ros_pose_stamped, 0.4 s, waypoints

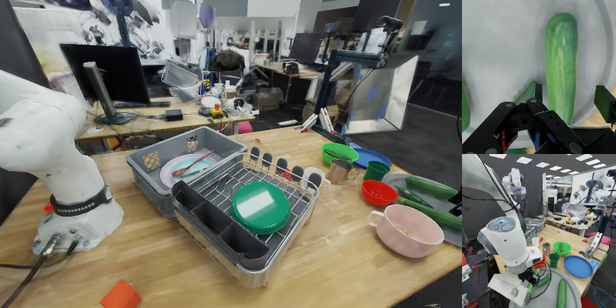R 366 -213 80, 14 8 -99, -51 86 0, 58. Camera 193 573 520, 80 -25 -55, -28 -96 2
pose: {position: {x: 0.3660, y: -0.2127, z: 0.0800}, orientation: {x: -0.263, y: 0.961, z: 0.021, w: 0.081}}
gripper: {position: 0.0584}

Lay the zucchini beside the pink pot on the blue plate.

pose: {position: {x: 0.3690, y: -0.2121, z: 0.0198}, orientation: {x: -0.299, y: 0.950, z: 0.026, w: 0.081}}
gripper: {position: 0.0587}
